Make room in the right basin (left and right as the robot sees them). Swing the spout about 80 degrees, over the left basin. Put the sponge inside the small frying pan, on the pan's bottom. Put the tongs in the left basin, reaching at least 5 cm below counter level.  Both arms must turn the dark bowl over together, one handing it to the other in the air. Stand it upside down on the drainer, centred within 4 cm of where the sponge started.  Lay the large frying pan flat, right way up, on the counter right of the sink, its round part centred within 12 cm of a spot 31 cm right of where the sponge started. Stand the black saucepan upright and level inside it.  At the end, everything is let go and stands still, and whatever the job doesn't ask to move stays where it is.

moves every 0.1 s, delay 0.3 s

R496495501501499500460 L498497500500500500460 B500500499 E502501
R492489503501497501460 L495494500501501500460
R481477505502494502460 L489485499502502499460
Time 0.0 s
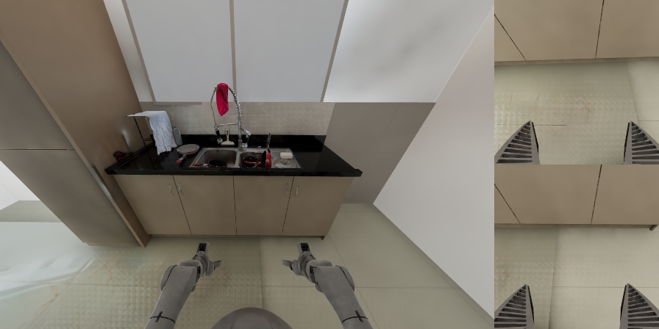C530 R563716354501586552600498500119e551613234 L445717353498586551600503497119e434612234 E500530

R475467507504492503460 L484479497502502499464
R467456509505489504460 L478471496503503499474
R463451510505488504460 L474465496504504499495
R461448512506488504474 L470462496504505499500
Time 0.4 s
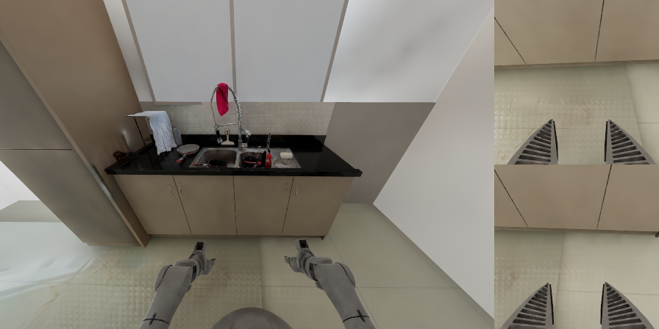C530 R558709356497584554600500506054e553613233 L442713354500585553600503496056e431612232 E500530

R461448512506488504495 L471460495504505499500
R461447513506487504500 L470459495504505499500
R462445515507487504500 L472460495504505499500
R462445516507487504500 L471460496504505500500
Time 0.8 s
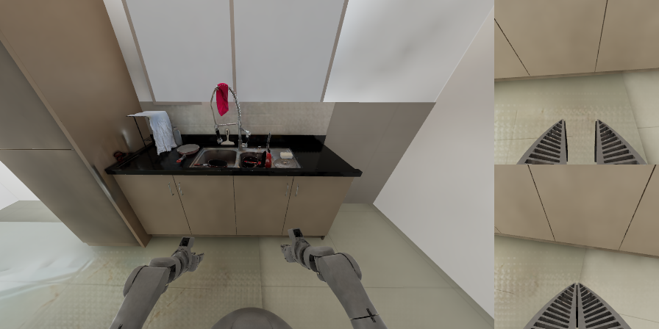C530 R542689361482579559597505522000e557613231 L431698354505581558600501491038e422607226 E500530

R461445515507487504500 L472460496504505499500
R462445516507488504500 L473460496504505499500
R462444516507488504500 L473459496504505499500
R461444515507487504500 L474459497505505499500
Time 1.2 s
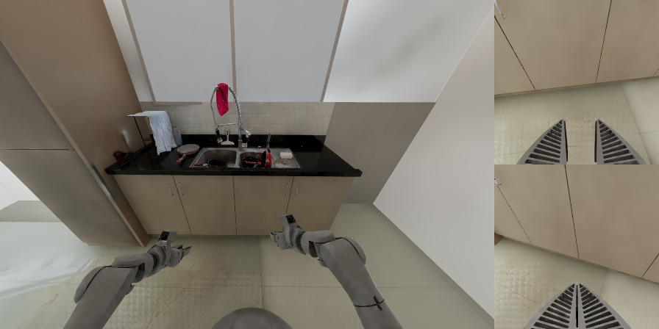C530 R526668366466572561591508540000e563614236 L419680353510577563599500484038e411600219 E500530

R461444515507487504500 L473459498505505499500
R462444516507488504500 L474459498505506499500
R461443516507488504500 L474459498505506499500
R461443516507487504500 L473461497504505498500
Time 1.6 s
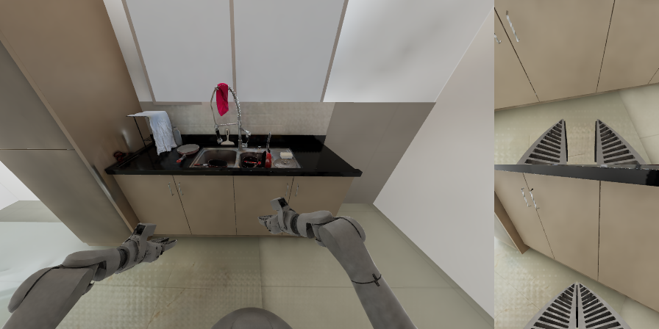C530 R510646371451563560582509557000e567613248 L406663352515572567598500479038e403592214 E500530

R462444516507487504500 L472461498504505498500
R463445517507488503500 L472461498504505499500
R461443516507488504500 L472460498504505499500
R461442516507488504500 L473461499505505499500
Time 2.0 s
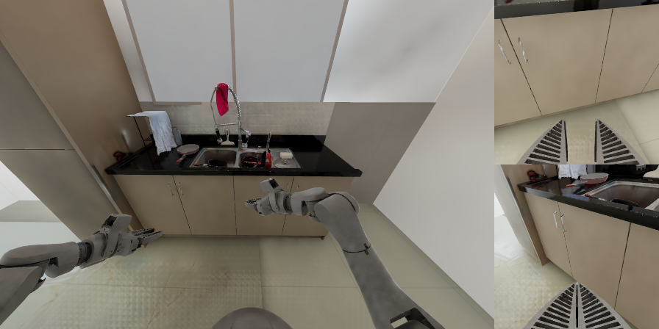C530 R494624377437555555570509571000e568611264 L394645352522567571596499471038e396585211 E500530

R460442516508488505500e500475546 L474462499505504499500
R462444516507488505500e501474543 L477467499504504499500
R470448519507490503500 L480471500503504499500
R474456513506491503500 L484476500502503499500
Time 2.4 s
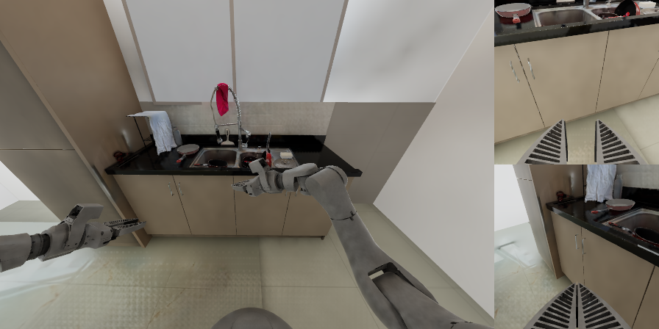C530 R477603382425546547555506583000e567604282 L383628351527562574594500465038e391578211 E500530

R477464509505493503500 L487480501502502499500e489480500
R484476506503495502500 L492486501e491481498
R489484503502497501500 L493495499501501501500
R494492501 L497498500
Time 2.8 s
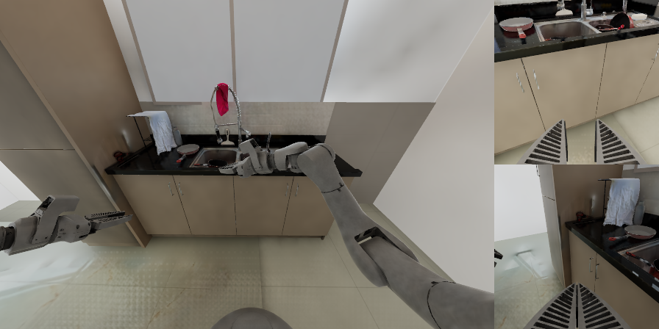C530 R466585387417539540544501590000e566595296 L375617351532558575592500461038e387573212 E500530

R496496499 L499499500
R498499499
R498500499
hold
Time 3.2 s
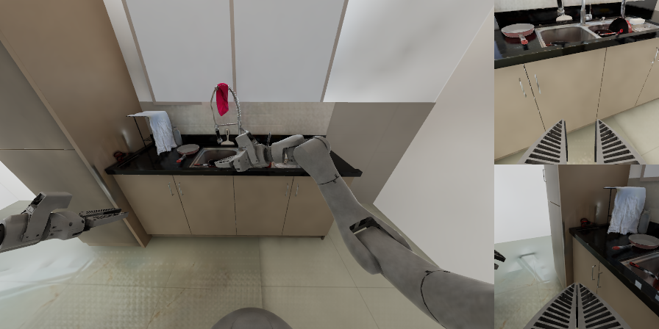C530 R462579389415537538541499591000e565592299 L373615351532557576592501460038e385569212 E500530

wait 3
B505500498
B510501496
B515501496
B518501495
B520501495
B521501495
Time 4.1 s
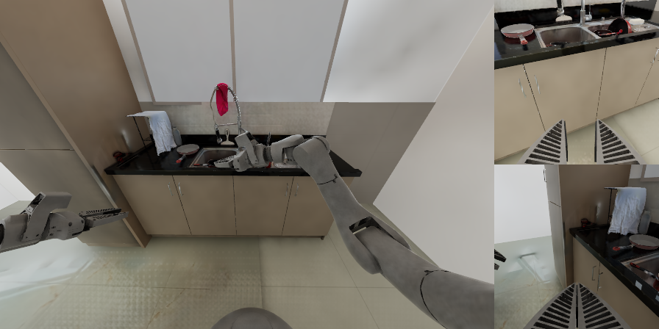C530 R462579389415537538540499591000e565592300 L373615352533557576592501460038e385569213 E500530

B522502495
B522502494
B522502494
B522502495
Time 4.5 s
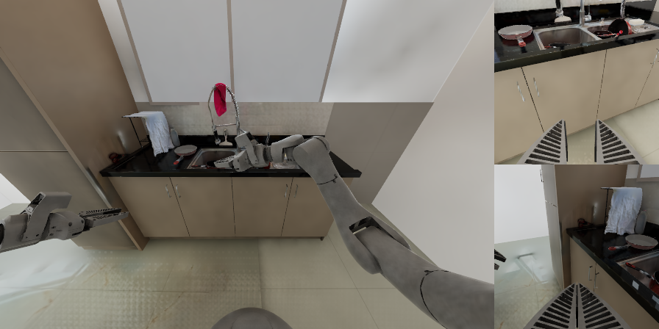C529 R467576390415537538540499591000e570588300 L378611352533557575592501460038e390565214 E500530

B522502495
B522502495
B522502494
B521502495
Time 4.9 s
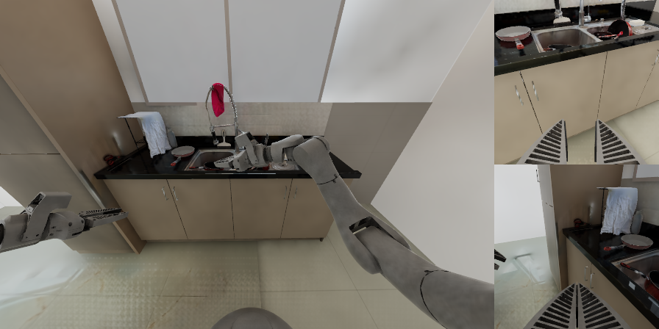C530 R465576383415537537540499592000e569588295 L377611346532557576592501460039e390565207 E500530

B521502495
B521502495
B521502495
B522502494
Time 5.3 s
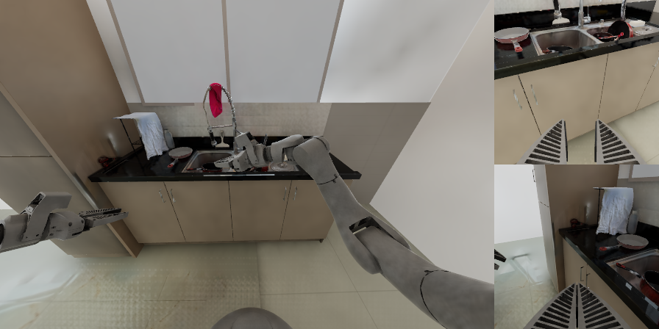C530 R467577390415537538541499591000e569590300 L378613353533557575591501459039e389567214 E500530

B522502494
B522502494
B522502495
B522502495
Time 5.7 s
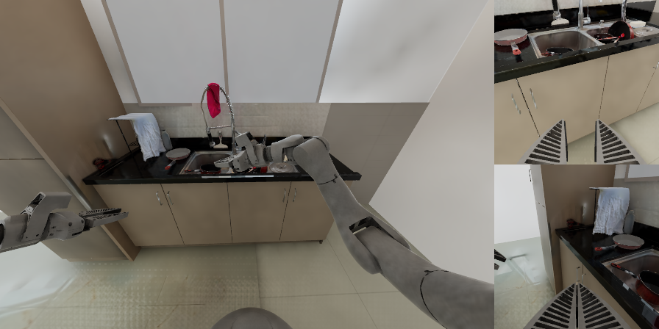C530 R464579382415537537540499592000e568591294 L376614344532557576592501461039e389568206 E500530

B522502495
B522502495
B522502495
B521502494
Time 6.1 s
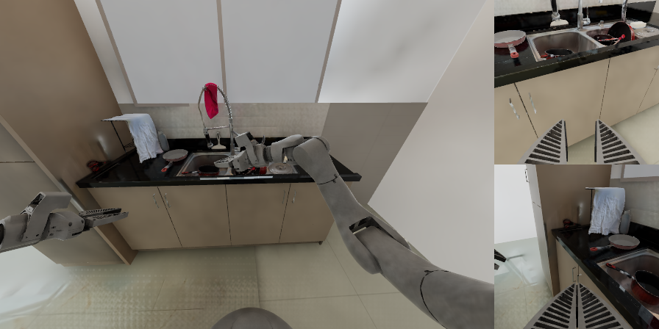C529 R461574386415537538540499592000e564586298 L373609349533557576592501460039e385563210 E500530

B521502494
B521502494
B522502495
B522502495
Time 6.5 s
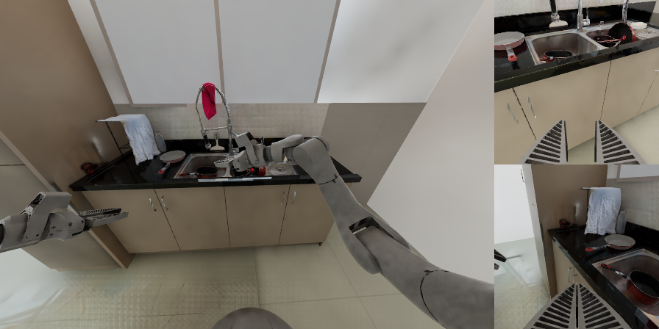C530 R464577385415537537539499592000e568590297 L375613346532557576592501461039e389567208 E500530

B522502495
B522501495
B522501495
B522501494
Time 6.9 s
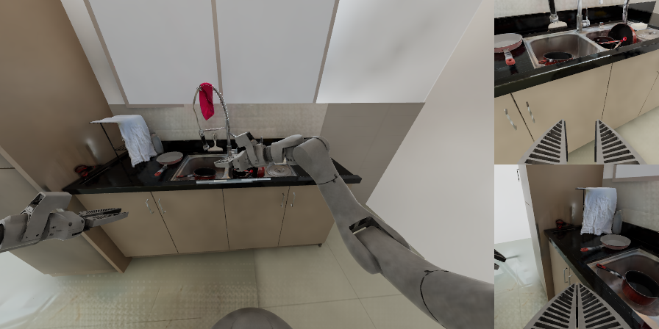C530 R465577386415537538541499591000e568589296 L376612349533557575591501459039e388566210 E500530

B522501494
B522501495
B521501495
B521500495
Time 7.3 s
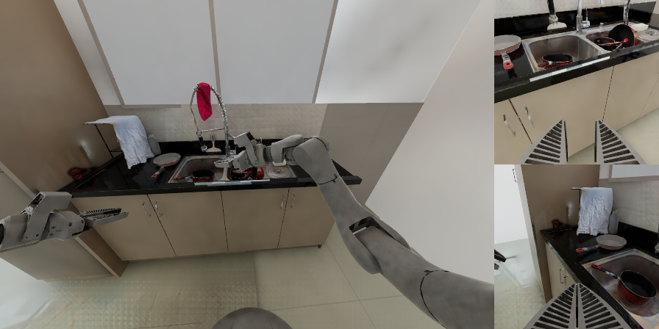C530 R464577383415537537540499592000e567589294 L376612345532557576592501460039e389566207 E500530

B521500495
B522500495
B522500494
B522500494
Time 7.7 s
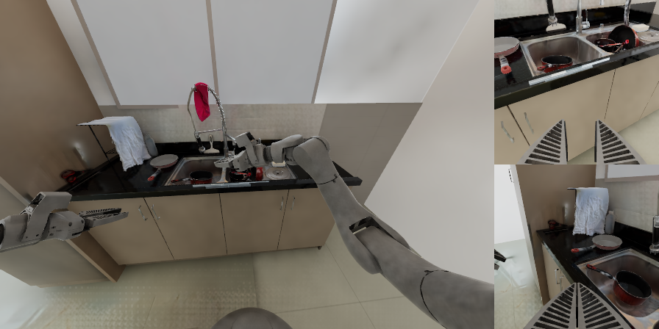C530 R465577386415537538540499592000e568589297 L376612348533557576592501460039e388566209 E500530

B522500494
B522500495
B522500495
B522500495
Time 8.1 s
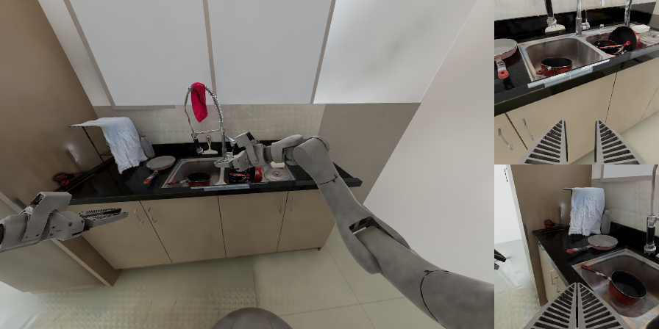C530 R463577386415537538540499592000e566589297 L375612349533557576592501460039e387566210 E500530

B522500495
B522500495
B522500495
B522500494
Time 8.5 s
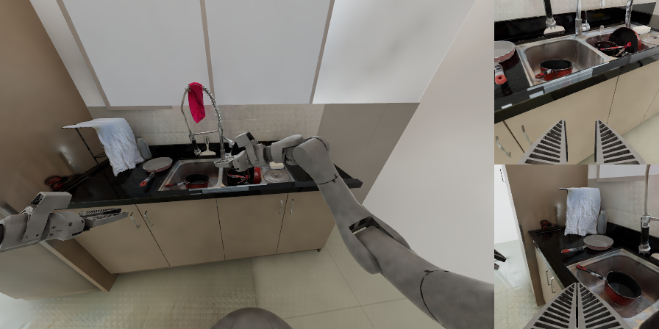C530 R463576382414537536539499592000e568588294 L375612343531557576592501461039e390565204 E500530

B522500494
B522500494
B522500495
B522499495
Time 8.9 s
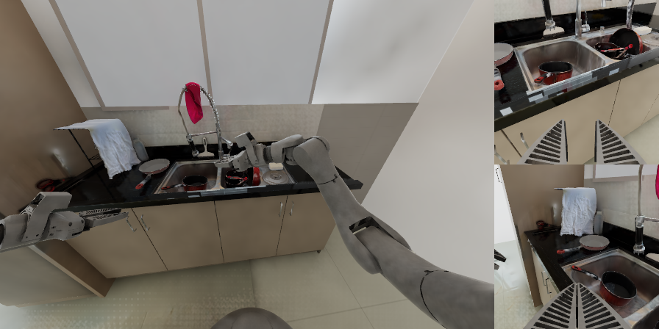C530 R465579385415537538540499591000e568591296 L376614347533557576592501460039e388568209 E500530

B522499495
B522500495
B522500495
B522500495
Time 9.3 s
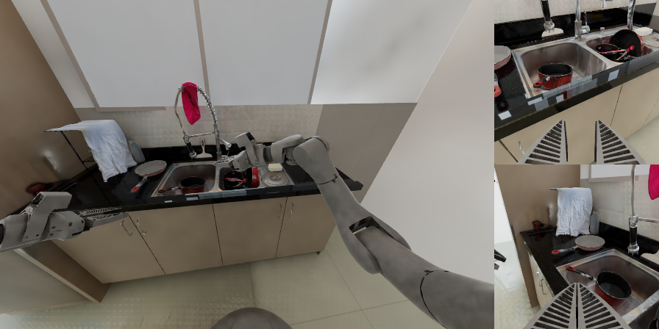C531 R466581380415537537539499592000e570593292 L378616341532557576592501461039e392570203 E500530

B521500495
B521500494
B521500494
B522500495
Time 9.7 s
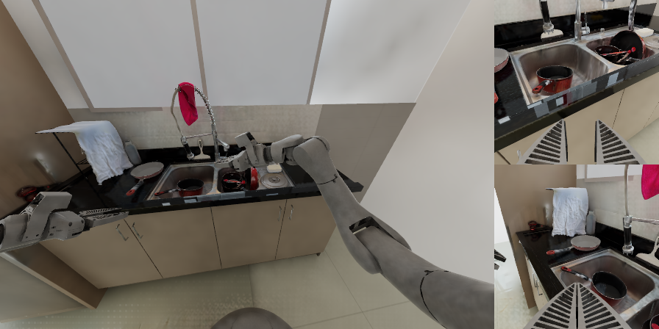C530 R464578386415537538541499591000e567590296 L376613349533557575591501460039e387567210 E500530

B522500495
B522500495
B522500495
B522500494
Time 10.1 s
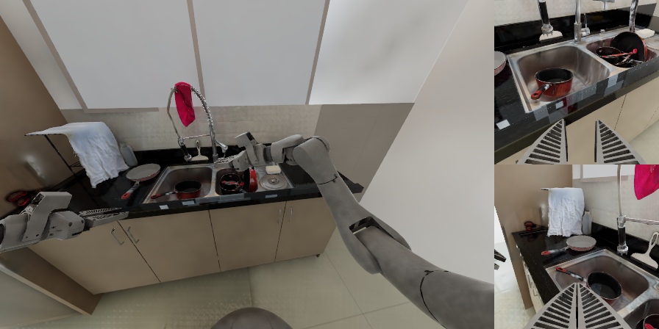C530 R467572386415537538541499591000e570585296 L378608349533557575591501460039e390562210 E500530

B522500495
B522500495
B522500495
B522500495
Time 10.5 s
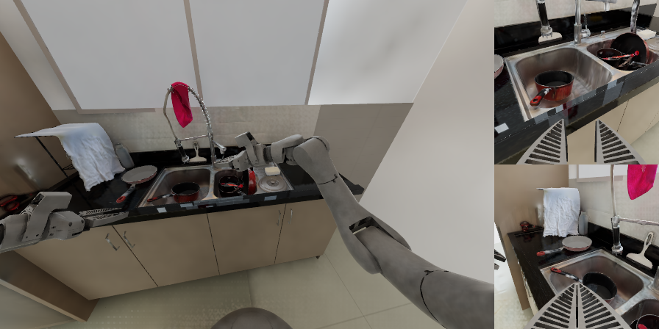C530 R462578385415537537540499592000e566590297 L374613347532557576592501460039e387567208 E500530

B522500494
B522500494
B522500494
B522500495
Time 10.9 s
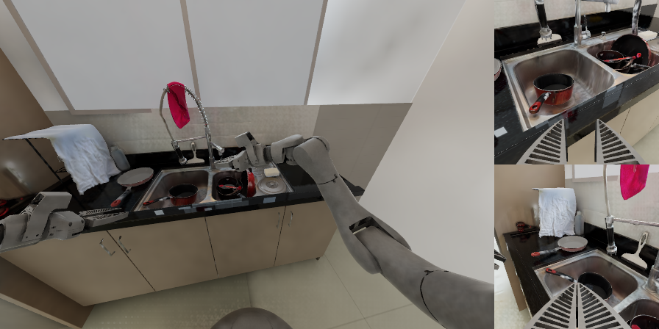C529 R463576387415537537540499592000e567588298 L375611349532557576592501461039e388565210 E500530

B522500495
B522500495
B522500495
B522500495
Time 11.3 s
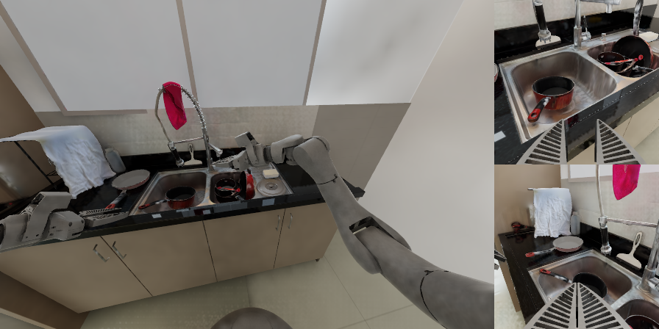C530 R465579385415537537540499592000e569591297 L377615347532557576592501461039e390568208 E500530

B522500495
B522500494
B522500494
B522500494
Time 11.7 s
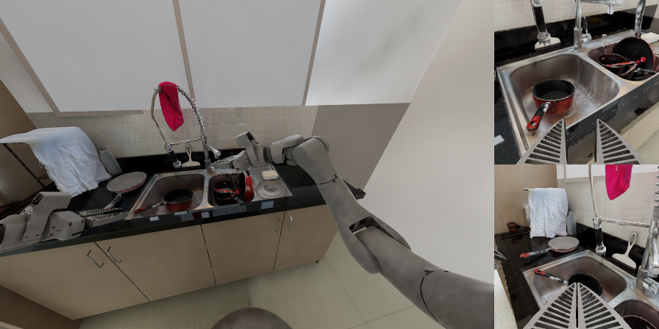C530 R462579383415537537540499592000e565591294 L373614345532557576592501460039e387568206 E500530

B522500495
B522500495
B522500495
B522500495
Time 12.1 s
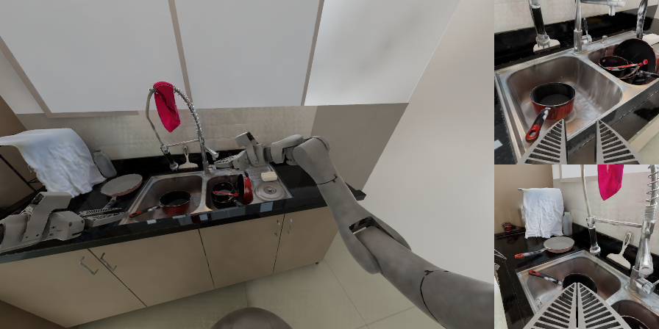C530 R462576387416537539542499591000e563588297 L372611351534557575591501458039e383565212 E500530

B522500495
B522500495
B522500495
B522500494
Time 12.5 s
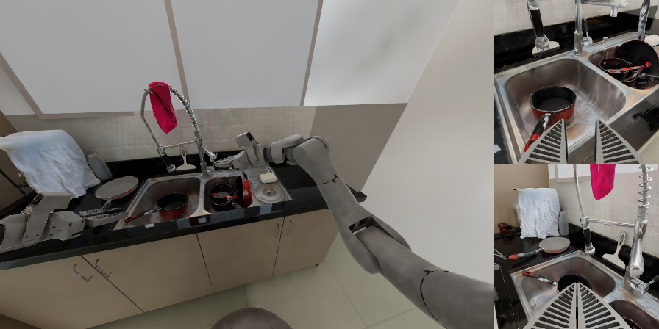C530 R464577385415537538540499592000e567590296 L375613347533557576592501460039e388567208 E500530

B522500494
B522500495
B521500495
B521500495
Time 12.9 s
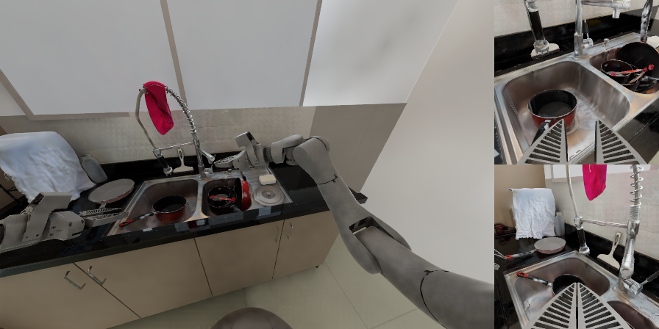C530 R464579386414537536538499592000e569591299 L376614347531557576592501462039e391568208 E500530

B522500495
B522500494
B522500495
B522500495
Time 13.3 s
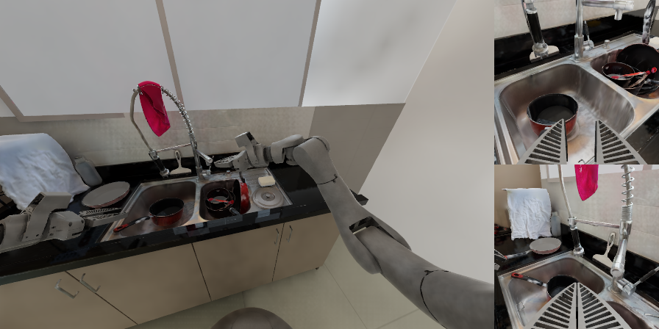C530 R465576384415537539541499591000e567589294 L376612348534557575591501459039e386566209 E500530

B522500495
B522500495
B522500494
B522500494
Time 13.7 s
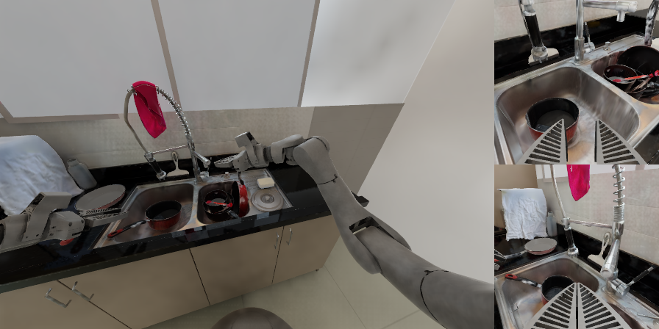C530 R464578385415537538540499592000e567590296 L375613348533557576592501460039e388567209 E500530

B522500495
B522500495
B522500495
B522500495
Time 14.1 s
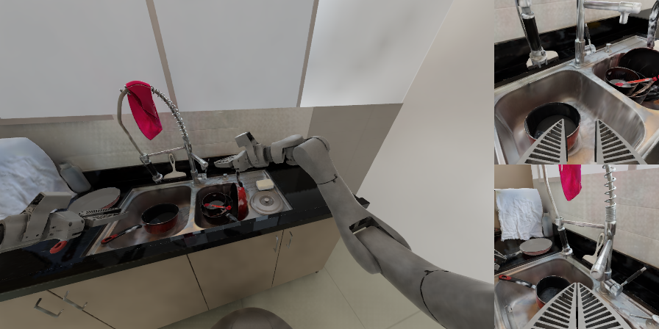C530 R461578386415537537539499592000e565590298 L372613348532557576592501461039e386567209 E500530

B522500494
B522500494
B522500495
B522500495
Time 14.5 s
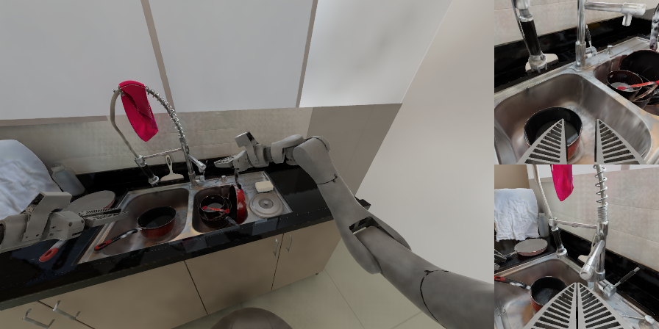C530 R463582386415537538540499592000e566594297 L375617348533557576592501460039e387571209 E500530

B522501495
B522501495
B522501494
B522500495
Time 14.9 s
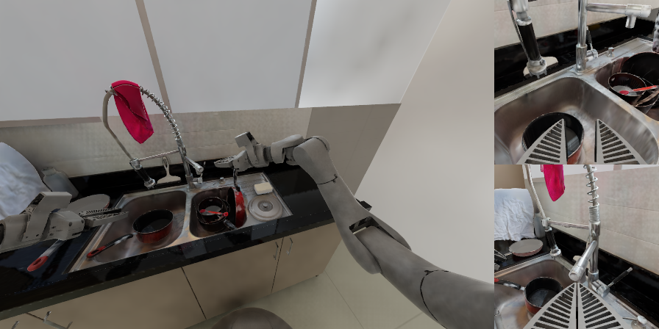C530 R468575386415537537540499592000e571587297 L379610348532557576592501460039e392564209 E500530

B517500496
B512500498
B507499499
hold
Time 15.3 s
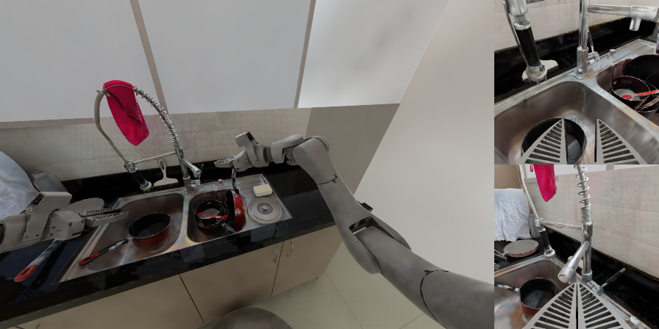C530 R465578386415537537540499592000e568590297 L377613349532557576592501460039e389567209 E500530

hold
hold
hold
R495502503
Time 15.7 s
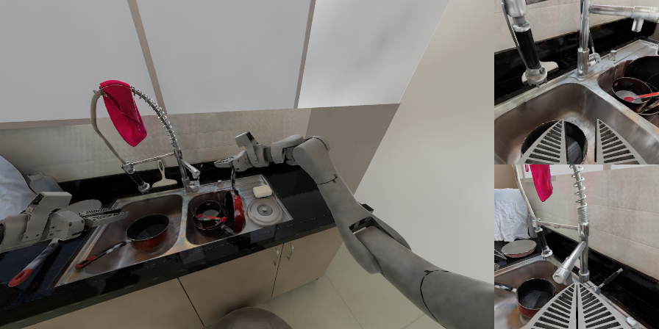C530 R464575385415537537540499592000e567588297 L376611347532557576592501460039e389565209 E500530

R489505506500499500500
R478510514500498499500
R469514519
R464513521500498500500
R463514522500497500500
R469511518
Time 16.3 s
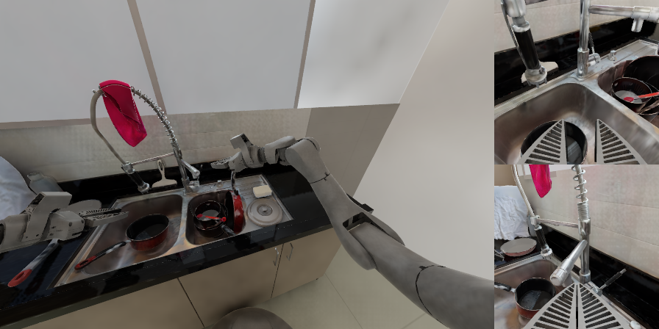C530 R458579388415538535538500592000e564586298 L376611347532557576592501460039e389565209 E500530

R474507513500498500500
R476503498
R477499485501501500500
R475500477500503500500
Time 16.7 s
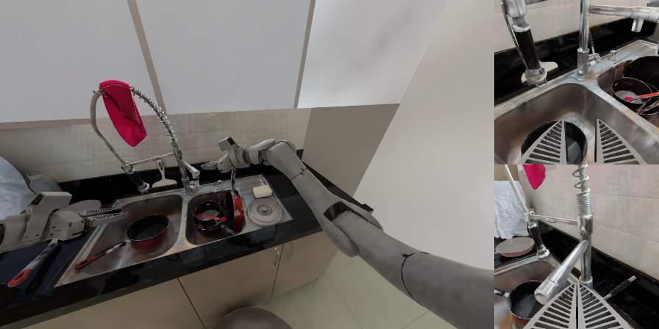C530 R444586396414538532535500594000e555582301 L376611347532557576592501460039e389565209 E500530

R473504472499504499500
R469504473499504499500
R466503475499504500500
R464502480499504501500
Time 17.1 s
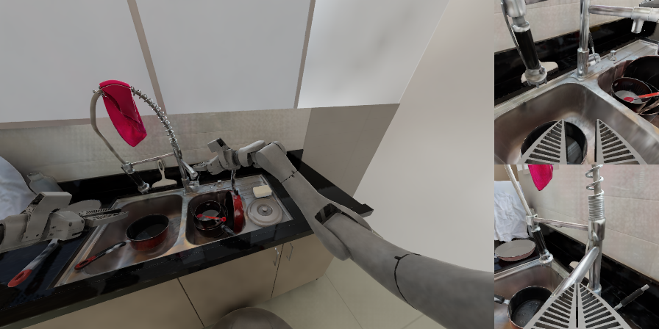C530 R435585391415538535538499593000e549583299 L376611347532557576592501460039e389565209 E500530

R463502483499503501500
R462502488499504500500
R461503492499504500500
R460502497499504500500e475486495
